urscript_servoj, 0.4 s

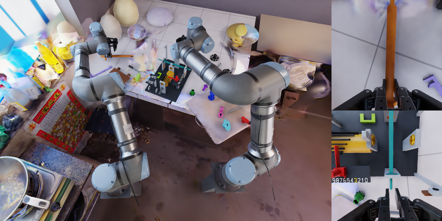R joints -67 -123 -74 -73 90 -40, 702 -157 153, 1 -1 -100, 89 -46 1, 15. L joints -74 -155 -35 -67 88 108, 931 429 39, 22 2 -98, -97 4 -22, 18. Camera -122 18 1068, 47 0 -89, -4 -100 -2
servoj([-1.1664, -2.1397, -1.2909, -1.2769, 1.5647, -0.6979]) # right
rq_move(210) # right
servoj([-1.2870, -2.7120, -0.6168, -1.1633, 1.5322, 1.8847]) # left
rq_move(203) # left

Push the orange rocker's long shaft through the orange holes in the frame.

rq_move(209) # right
servoj([-1.2862, -2.7011, -0.6170, -1.1658, 1.5299, 1.8845]) # left
rq_move(254) # left
